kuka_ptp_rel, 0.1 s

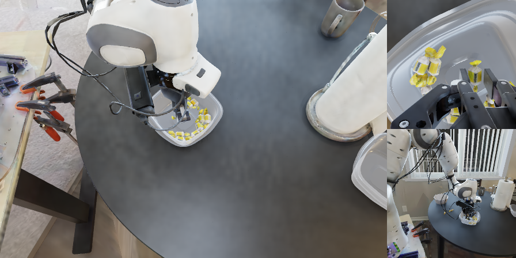R joints -3 30 -1 -126 1 155 -14, 550 -37 20, 0 -1 -100, -18 98 -1, 25. Camera 560 -374 587, 4 46 -89, 100 -7 1

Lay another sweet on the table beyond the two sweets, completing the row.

PTP_REL {A1 0.12, A2 -0.04, A3 -0.07, A4 -0.09, A5 -0.05, A6 0.12, A7 0.16}
GRIP(22.0)
